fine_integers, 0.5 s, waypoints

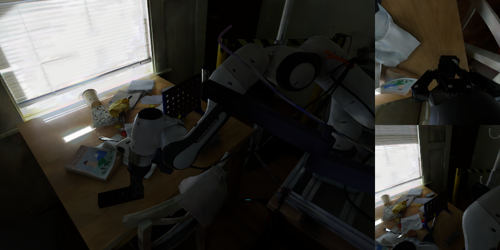R 461 648 56, 10 26 -96, -87 49 4, 49. Camera -19 880 784, 52 -57 -63, -73 -68 1
46073,64808,5619,-14562,25174,2601,4922

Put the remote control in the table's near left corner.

46252,69896,4419,-14121,25242,1931,830
